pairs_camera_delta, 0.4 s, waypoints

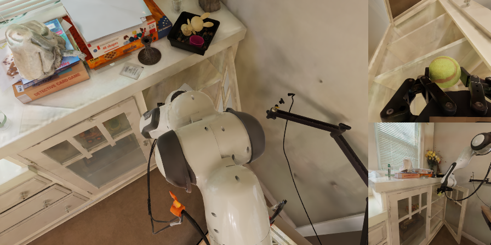R -59 -78 1125, -14 -3 99, -99 6 -14, 62. Camera 1138, 0 -44 -90

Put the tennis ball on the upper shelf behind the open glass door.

position x=-45 y=-32 z=+126 rotation rx=+4.5 ry=-3.3 rz=-3.5 grip=-40
